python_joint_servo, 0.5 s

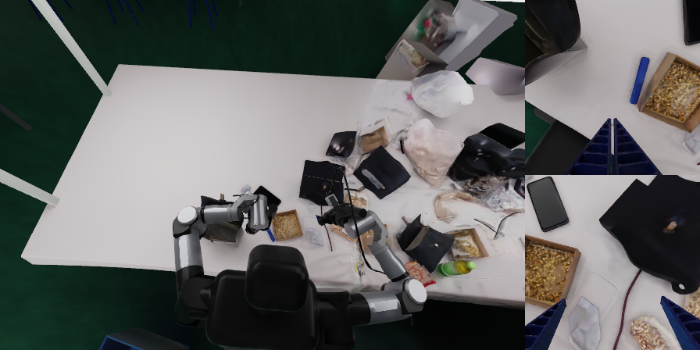R joints -21 -74 13 -114 -74 61 -90, 431 -286 191, 49 31 -81, 55 -84 1, 103. L joints -77 38 -58 -107 76 100 -36, 320 42 183, 6 4 -100, 66 -75 1, 5. Camera 18 12 1338, 46 2 -89, 7 -100 1
right.servo_j([-0.369, -1.287, 0.221, -1.987, -1.287, 1.070, -1.567])
right.gripper.move(0.103)
left.servo_j([-1.343, 0.662, -1.011, -1.876, 1.325, 1.753, -0.621])
left.gripper.move(0.005)

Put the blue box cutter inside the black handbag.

right.servo_j([-0.370, -1.287, 0.222, -1.985, -1.287, 1.072, -1.566])
left.servo_j([-1.372, 0.562, -1.097, -1.594, 1.301, 1.605, -0.346])
left.gripper.move(0.029)
